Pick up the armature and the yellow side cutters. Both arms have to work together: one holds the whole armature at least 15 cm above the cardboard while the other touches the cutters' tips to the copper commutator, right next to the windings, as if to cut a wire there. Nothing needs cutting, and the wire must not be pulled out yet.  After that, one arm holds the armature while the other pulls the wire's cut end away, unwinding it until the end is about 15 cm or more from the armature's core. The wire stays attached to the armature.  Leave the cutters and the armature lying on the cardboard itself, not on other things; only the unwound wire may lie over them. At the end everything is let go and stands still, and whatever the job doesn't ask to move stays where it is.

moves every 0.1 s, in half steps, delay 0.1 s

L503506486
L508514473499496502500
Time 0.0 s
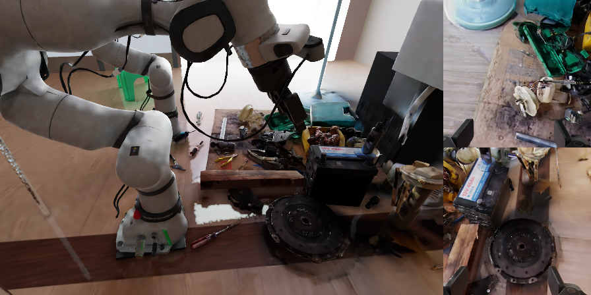C534 R546567370549587509519499402089e394527361 L512566557550586508514501401089e365527518

L518532432497492503500
L529548396496486505500
L542564362494482504500
L547576342494480504500
L549582337494480506500
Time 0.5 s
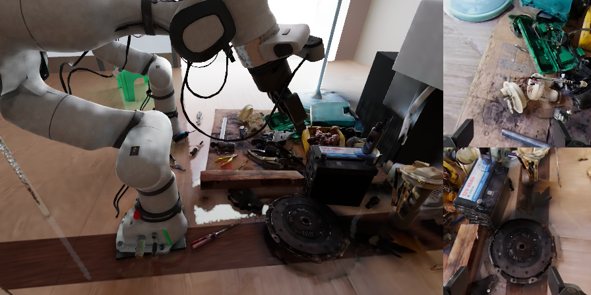C534 R546567370549587509519499402089e394527361 L515573542547588511521501402089e367526517

L547584334494480506500
L540582338494478506500
L533582338493478508500
L520580339491478507500
L509578340491478507500
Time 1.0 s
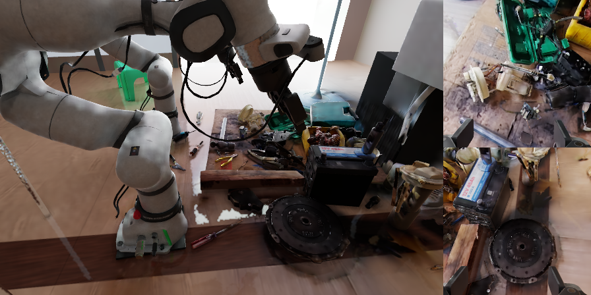C534 R546567370549587509519499402089e394527361 L521591510541590517536501407089e377518514

L490578341491478507500
L476580342491476507500
L457580348491476507500
L445580352492474505500
L432582360494474506500
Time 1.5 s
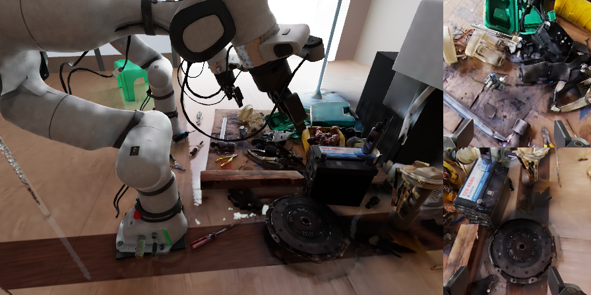C534 R546567370549587509519499402089e394527361 L515607481534592520549501413089e385513509

L422582363494474506500
L427588378495474507500
L435592391495476507500
L454604415495480507500
L471614434494482506500
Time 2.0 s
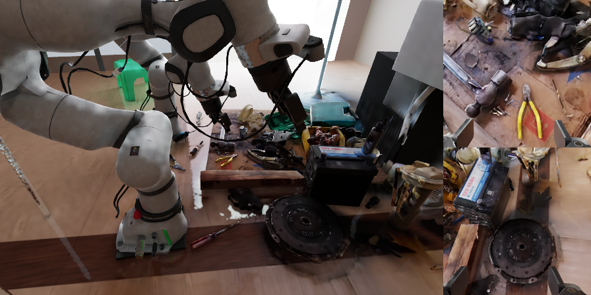C534 R546567370549587509519499402089e394527361 L501623460530592523559501419089e390512503

L489620460494486506500
L502620477494490506500
L509594488494492506500
L509568493494494504500
L507534492494496504500
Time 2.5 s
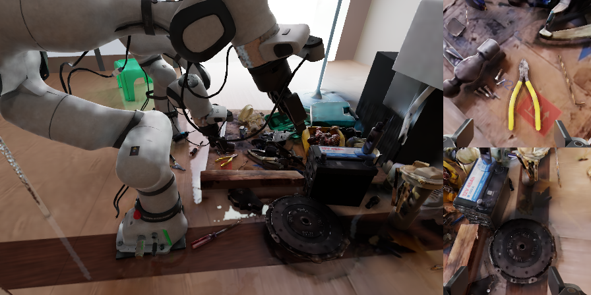C534 R546567370549587509519499402089e394527361 L499646455527593525563502423089e402512492

L503514491493496502500
L500504489494496500500
L500502489
L499502491
L498502493
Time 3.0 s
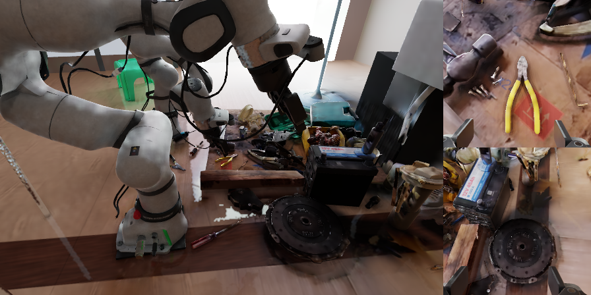C534 R546567370549587509519499402089e394527361 L500647454526594524564502423089e405512490

L499502496
hold
hold
hold
hold
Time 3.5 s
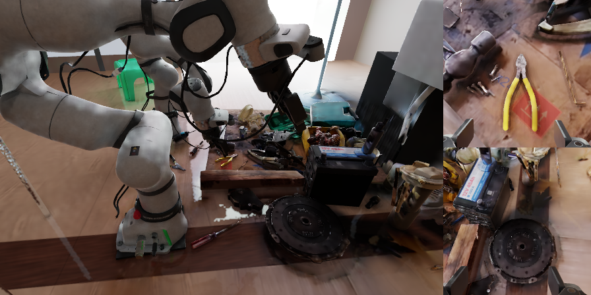C534 R546567370549587509519499402089e394527361 L500648454526594523565500424089e406512490

hold
L506510502502502501489
L510518502502502501489
L516532502500504500473
L520538503500504500483
L520538503501504503484
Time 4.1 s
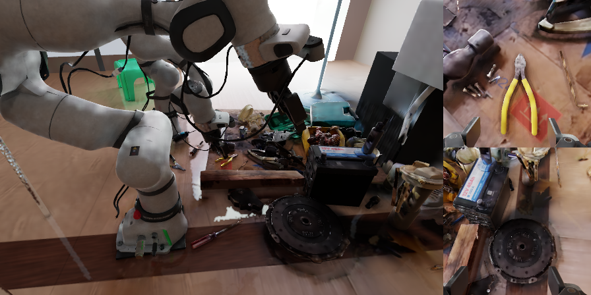C534 R546567370549587509519499402089e394527361 L501652454527594522565500424062e408513487

L516524504
L515518501502506501500
L512516502502506501500
L511518504502506501500
L511518506504506501500
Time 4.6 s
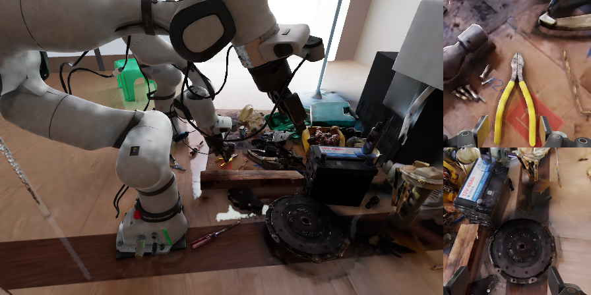C534 R546567370549587509519499402089e394527361 L503657454525594522566500425061e413514484

L514516507504508499500
L514516507504508499500
L514516507505508498500
L514512507505506498500
L514508507505506498500
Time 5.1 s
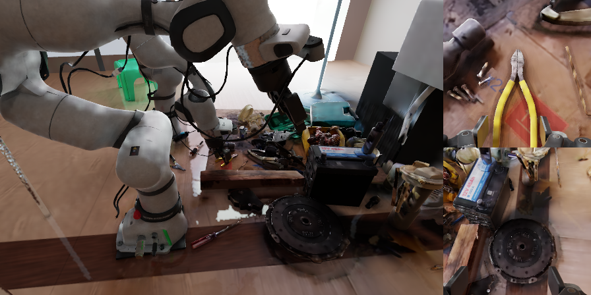C534 R546567370549587509519499402089e394527361 L503660455525595521565500424061e415515482

L514504507505506498500
L515502505505508498500
L515502505505508498500
L512502507507508498500
L512502507506506496500
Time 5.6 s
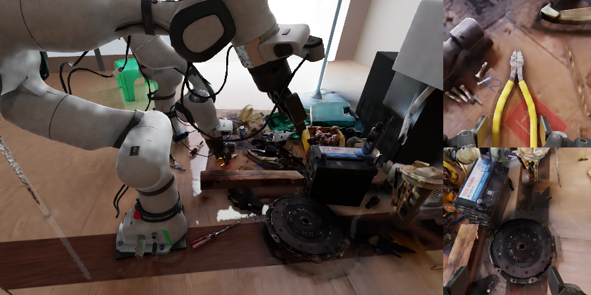C534 R546567370549587509519499402089e394527361 L503660455524595521564500423061e415516481

L511500506506504496500
L509500505505502498500
L506500502
hold
hold
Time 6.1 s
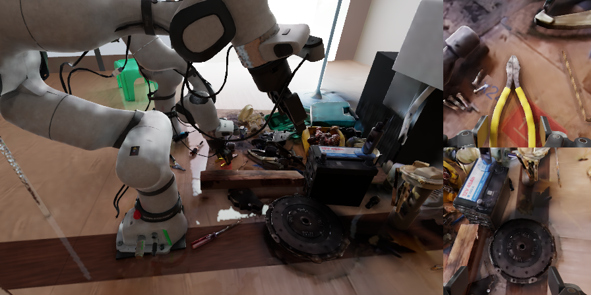C534 R546567370549587509519499402089e394527361 L505660455527594522563501422061e414517480

L494500500
L494500500
L496498501
L496498501
L496498499
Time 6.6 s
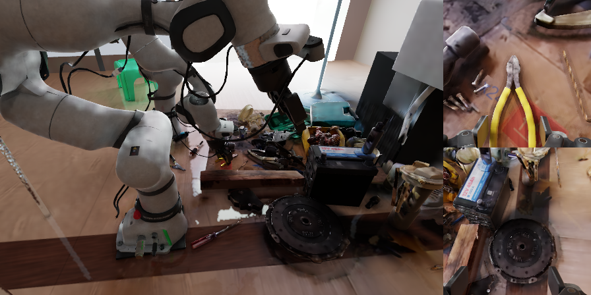C534 R546567370549587509519499402089e394527361 L505660456526594523563501422061e414517479

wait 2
L496498499498500499460
L498498499498500499460
L498498499498500499460
L497498501498500499460
L499498502498500499460
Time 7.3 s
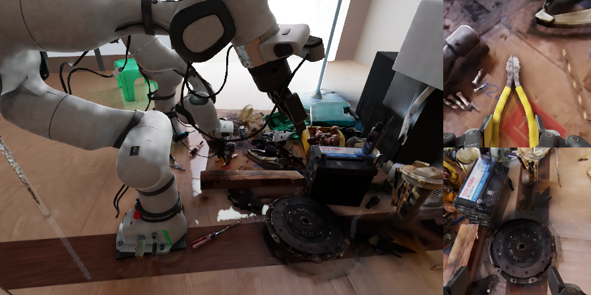C534 R546567370549587509519499402089e394527361 L505660455526594523563501422050e414517479

L499498502498500499460
hold
hold
hold
hold
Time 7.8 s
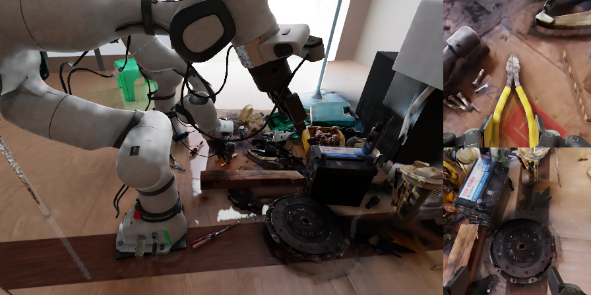C534 R546567370549587509519499402089e394527361 L505660456527594523563501422050e413517480

L496488499
L496474499
R497506514499498502500 L496436499
R495510530497496501500 L494406500
R489526572494488504500 L492378504
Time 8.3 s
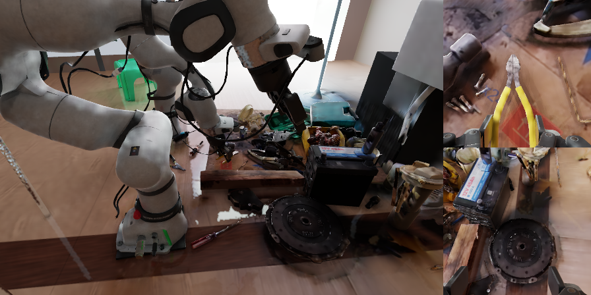C534 R546567371549587508519498402089e394527361 L506655455528593522564499423050e411516483

R482540613493482508500 L494364506502506505490
R477552651492476510500 L511376529502518507490
R476560672493474512500 L528390551501528509490
R475564680493472512500 L556420586498546510490
R478566684495472513500 L576444613496558511490
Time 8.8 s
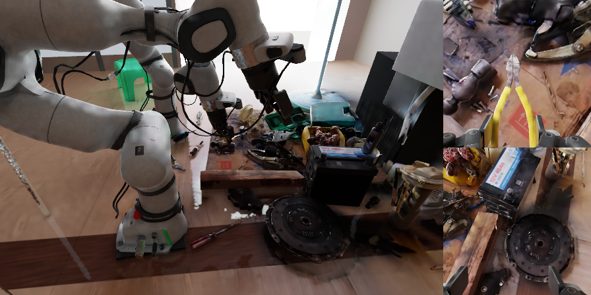C534 R542575392544589508533492406089e396525358 L508631458526595516557498418050e402508500

R477568681495472513500 L592466633492572510490
R475568680495472515500 L601480639488578509490
R465566672495470515500 L601488639486584503490
R456562667496470516500 L601488637483586500490
R441562657498470516500 L595482637481588495490e582476579
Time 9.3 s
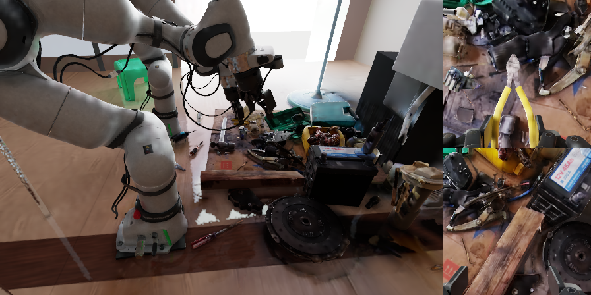C534 R534590426536593510555488417089e409515356 L526624487523597495512492401050e412501516

R428562646498470516500 L591474642480592491490e573484575
R411562634498470516500 L581466651478594484490e560488571
R398562623498470516500 L576458655476596478490e557492565
R424542587500480513500 L560460622479576482490e544496550
R413542577500480513500 L551458629478578477490e541498547
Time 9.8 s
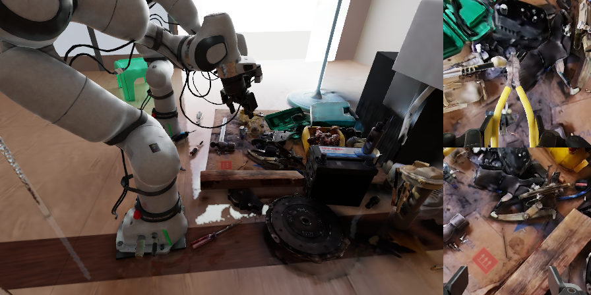C534 R518602448525596512572489432089e420507357 L535623511520594474466482408050e422499527

R441524551503488510500 L542462596484558479490
R419534560503482510500 L536460605483560477490
R390546562502476511500 L526458616481566472490
R357562565500470513500 L517454640478572467490
R337572562500466513500 L509454663476572461490
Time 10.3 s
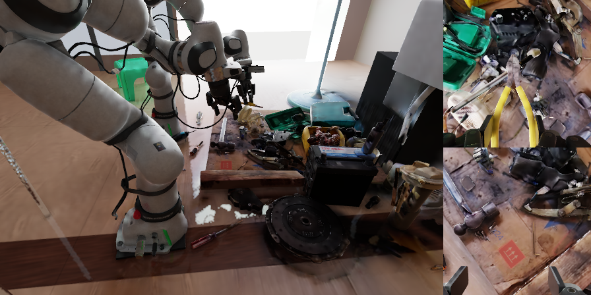C534 R504609457519597513580492441089e424506357 L537621531519588456431479430050e428499534

R332576558500464513500 L503456673476570460490
R347582551502468513500 L503458667477566458490
R361588548502472513500 L505462657479562458490
R392604540502478511500 L511470621484548467490
R415618535502484511500 L514476590488534474490
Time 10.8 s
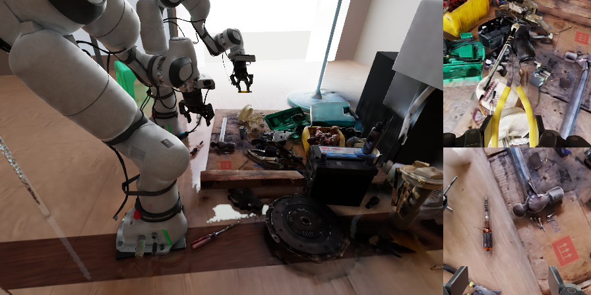C534 R476623466511598515592496461089e430503359 L533616561517575436406494468050e440501542

R443626528500492511500 L518480551493520485490
R462630522500498511500 L516478525495512492490
R483608517499500508500 L513474511496506494490
R495582513498502506500 L508470507497504497490
R500548511 L506470506
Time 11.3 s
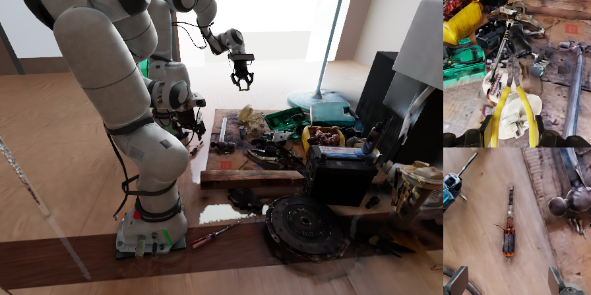C534 R466643470507598516595499468089e442500375 L534617569515572432402499478050e450504545

R500522511 L505470508
R500502513 L504474508
R500496511 L502482507
R501494509 L499492504
R502496507 L496498499
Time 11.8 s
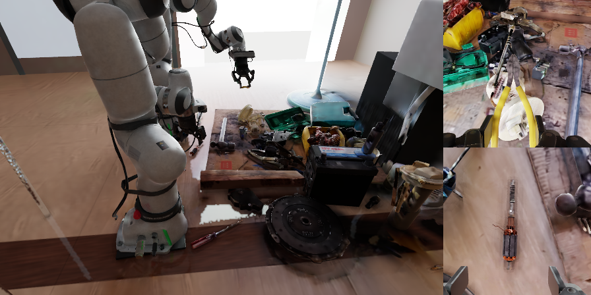C534 R466648471504599515595501467089e449500382 L535613570515570431402501479050e450504546

R504496506 L497502497
R505498504 L497502497
R504498501 L496502499
L496502501
L496502501
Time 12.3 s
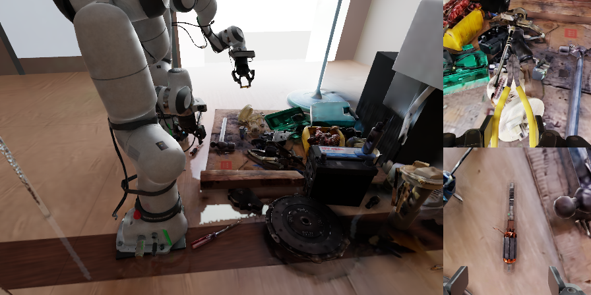C534 R466648471505599516594500466089e449500382 L536613570515570431402501479050e450504546

L496502501
L496502501
L496502501
L496502501
R499510502500502500487 L496502501
R501522504500502500487 L496500501
R501542509502504501460 L496500501
R496556511501506504470
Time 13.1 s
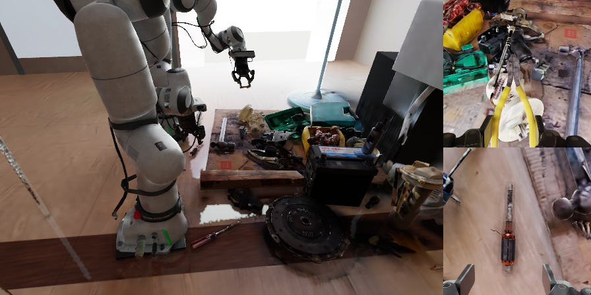C534 R468649472510598516594496466076e452501384 L535613570515570430402500480050e450504546

R491564514500506511471e636524571
R484556515499506515486e622524563
R485552518499504515500
R488544517498502512500
R486538514499500508500
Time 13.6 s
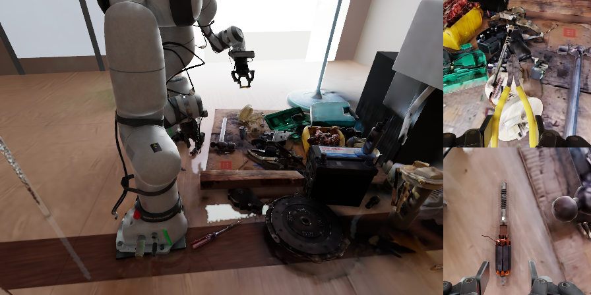C534 R468657473508598517593498463047e466503392 L535613570514571431402500480050e450504546

R485532512498500506500
R487528508
R489528507
R492528505
R492526505
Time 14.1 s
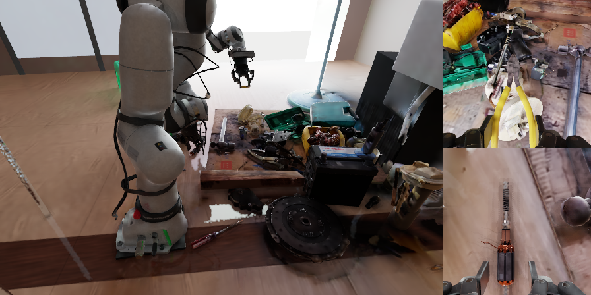C534 R468660474507598517593499463047e472505396 L535613570515571431402501480050e450503546

R490520503
R490516503
R491512501
R493510502
R493510502
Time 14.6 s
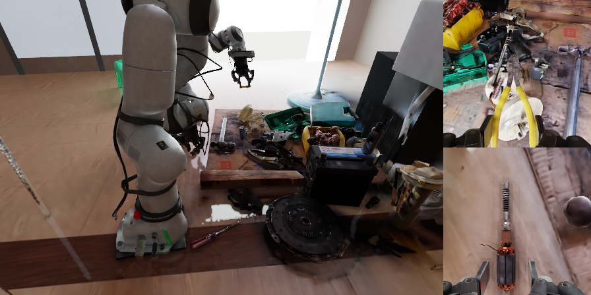C534 R468662475507598516593500463047e474507398 L535613570515571431402501480050e450503545

R493510502
R494508500
R497506501
hold
hold
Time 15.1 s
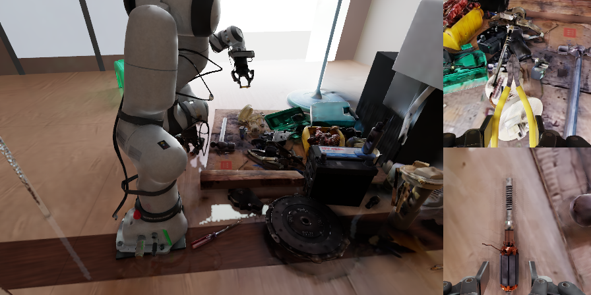C534 R467663475506599516593500463047e474507399 L535613570515571431402501480050e450503545

hold
hold
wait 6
R501498498500500500460
R501498498500500500460
R501498498500500500460
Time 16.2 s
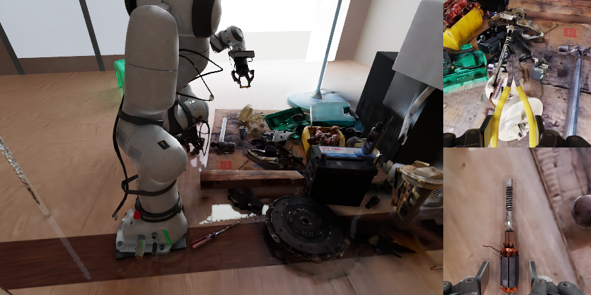C534 R467663475506599516593501463033e475507400 L535613570515571431402501480050e450503545

R501498498500500500467
R501498498500500500477
R501498498500500500477
R501498498500500500477
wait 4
R501484498
R501472498
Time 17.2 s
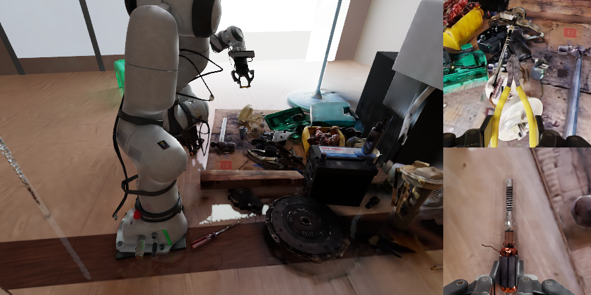C534 R466663475505599516593501463022e474507398 L535613570515571431402500479050e450503545

R503434497
R509400493
R519364488502498490490e274448367
R526338480499498485490e241458340
R540324489502500482490e248472338
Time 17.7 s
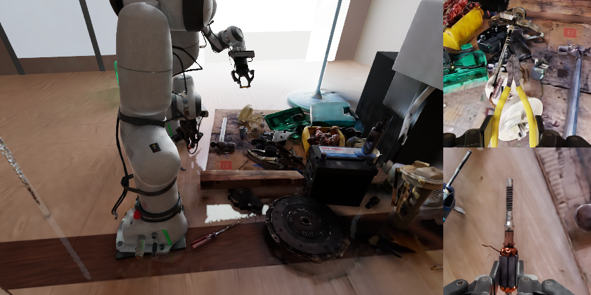C534 R465654477500599515592505461022e463503390 L535613570515571431402500479050e450503545

R545308506508504479490e271488340
R560312539517508476490e317500372
R579330565522514474490
R605378581525520473490
R622422591523526478490
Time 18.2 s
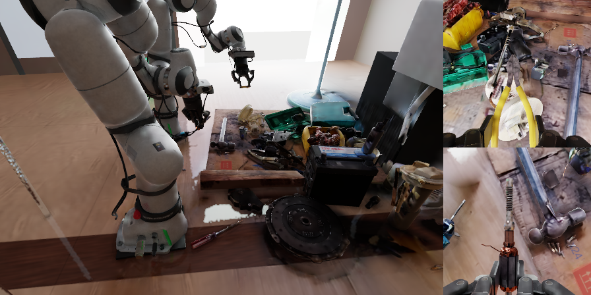C534 R479626483517596523589495455022e438501377 L535613570515571431402500479050e450503545

R639446604524530481490
R645454616527530484490
R632456622529526489490 L503508491
R590464605527518497490 L503508491
R576460600526516499490 L504516482
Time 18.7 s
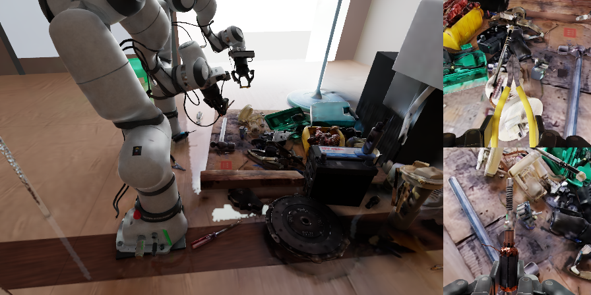C534 R507619497538588530577488438022e439503387 L535613569515571431402501480050e450503545

R557460584522512499490 L504514484
R573450592525514494490 L507518464
R562452580524512494490 L507514469
R592442593528516487490 L511516451
R611436600531520484490 L516498438
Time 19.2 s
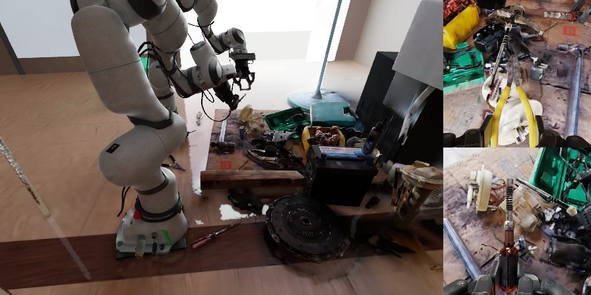C534 R519616508541583537572495431022e446505398 L535616566513572432402499481050e450503544

R628432610533522478490 L518482426497496497490
R612440596527520478490 L518472432496496494490
R586450585522516480490 L515466442495494492490
R548456568516512485490 L509472463495494492490
R524456558514508490490 L506480477494492494490
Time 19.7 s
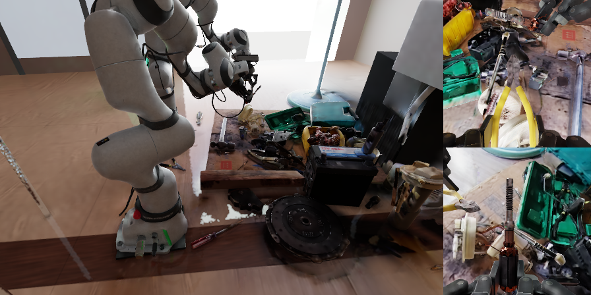C534 R536613518551575542565498424022e447510408 L537615556511573432402499483050e448502542

R512454549513504492490 L506488483494492494490
R510450544513502494490 L507492486495494496490
R511448540512502496490 L507492486495494496490
R512448538514502497490 L509490486496494494490
R512454532510502495490 L507492488496494494490
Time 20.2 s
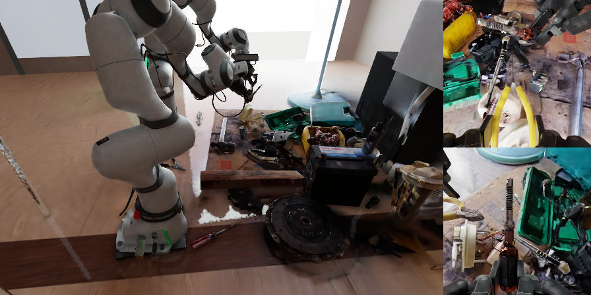C534 R537611522553573543564499423022e446512412 L538614555513572432402499481050e446502542

R510470519508502496490 L503492492497496497490
R506486506 L499494496
L499496502
hold
R496504499
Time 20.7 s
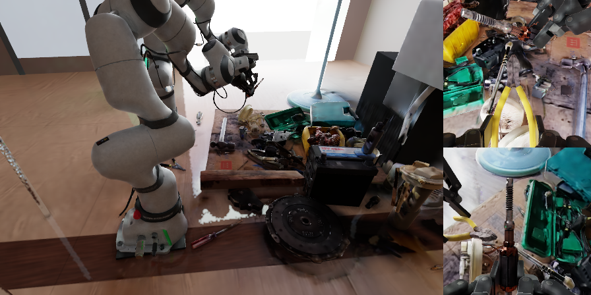C534 R538607525555571545563501423022e445512412 L538613554515571431402501479050e444501542

R496502499
R496500499
hold
hold
hold
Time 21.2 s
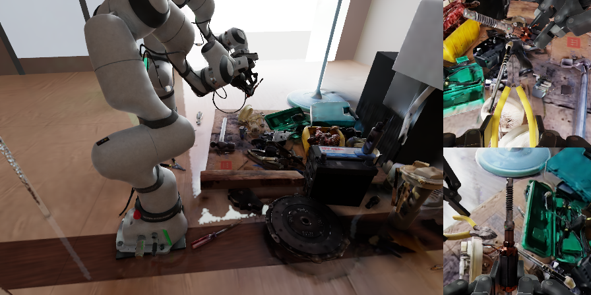C534 R538607525555570545563500423022e444513412 L538613554515571431402501479050e444501542

R499502497
R499502497
R499502497 L499494496
R497502497 L497488490
R499502497 L497480484
R499502497 L496472477
L494472476
L494476476
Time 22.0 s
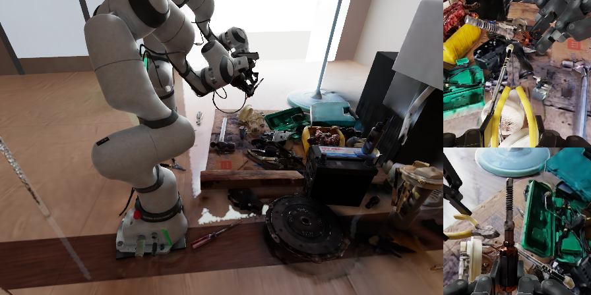C534 R538607524555570545563500422022e444513412 L539611553515571431402501479050e443501541

L491482478
L491486478
L491490484
L491494488
L493496491
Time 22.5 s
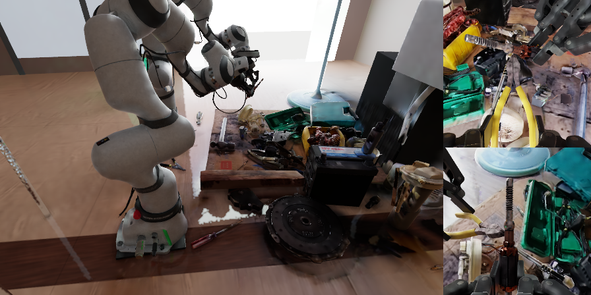C534 R538607524555570545563500422022e444513412 L539609550516570430402501479050e441500540

L494498494
L494498494
L494498494
L496498494
L495498496
